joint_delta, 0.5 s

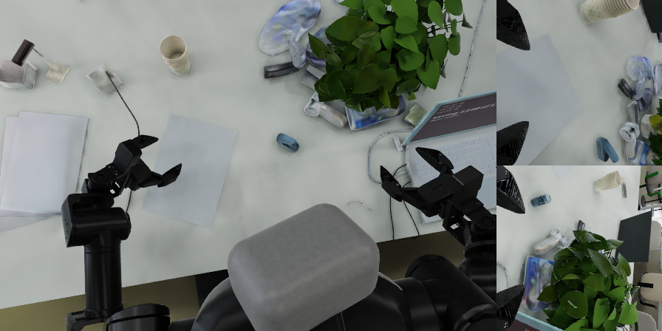R joints 58 -9 -48 -160 -31 44 32, 272 -328 237, 79 24 -57, 28 -96 -1, 92. L joints 10 29 5 -114 -7 34 -62, 415 217 84, 41 -64 -65, -84 -55 1, 92. Camera 156 48 1130, 17 -3 -98, -18 -98 0

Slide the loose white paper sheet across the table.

L436553355571475473524500
